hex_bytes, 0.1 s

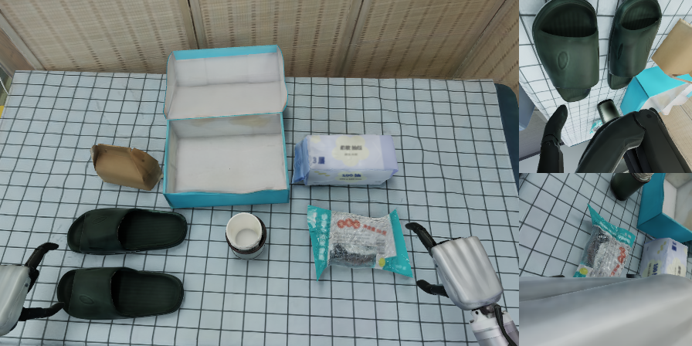R 280 689 122, -54 80 27, -24 -45 86, 98, tips -26 71 137, -35 155 140, -31 78 85, -43 79 67, -60 77 59. L -384 709 87, 55 75 35, -10 -36 93, 96, tips 15 72 140, 25 154 146, 30 81 88, 41 81 70, 55 84 57. Camera 870, -1 92 38, 100 1 0

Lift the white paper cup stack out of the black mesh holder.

83282081E8128107E10008008008008008008008008008008008008008008008007D381D80C8007D97FB000800800800800800800800800800800800800800800800
